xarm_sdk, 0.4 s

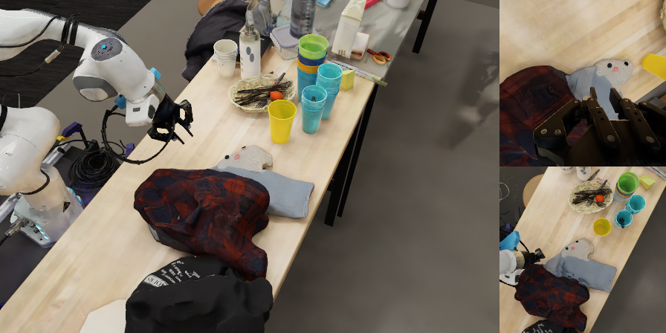R 333 233 179, 33 22 -92, 50 78 37, 28. Camera 821 -487 1118, -24 57 -78, 93 38 0
arm.set_servo_cartesian([333.0, 233.2, 178.5, 158.0, 8.5, 144.2])
arm.set_gripper_position(271)

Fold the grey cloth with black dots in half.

arm.set_servo_cartesian([343.3, 252.2, 125.6, 146.7, 6.8, 123.4])
arm.set_gripper_position(267)
